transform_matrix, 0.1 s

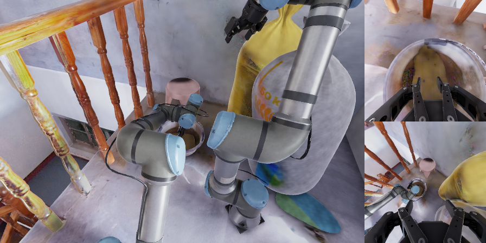R 373 -354 722, 48 3 -88, 3 -100 -2, 87. L 537 -165 113, 22 26 -94, 86 -50 7, 46. Camera -278 136 997, 69 -28 -67, -37 -93 0
right matrix: 0.876 0.032 0.482 0.373 0.019 -0.999 0.032 -0.354 0.483 -0.019 -0.876 0.722; gripper: 0.087
left matrix: 0.457 0.861 0.224 0.537 0.824 -0.504 0.258 -0.165 0.335 0.067 -0.940 0.113; gripper: 0.046

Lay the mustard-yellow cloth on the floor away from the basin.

left matrix: 0.458 0.861 0.222 0.538 0.823 -0.504 0.261 -0.165 0.337 0.063 -0.939 0.107
